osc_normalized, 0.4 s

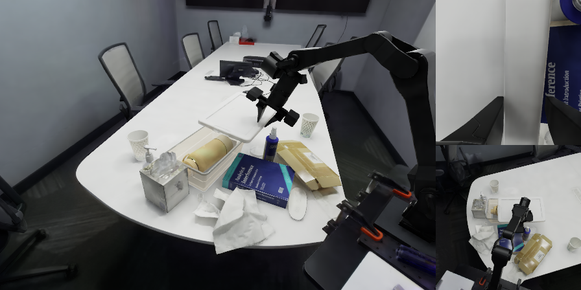R 490 9 235, 33 13 -93, -87 -33 -35, 23. Camera 70 572 602, 63 -53 -57, -63 -77 3

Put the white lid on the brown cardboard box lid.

[-0.148, -0.303, -0.021, -0.001, 0.014, 0.008, 1.00]
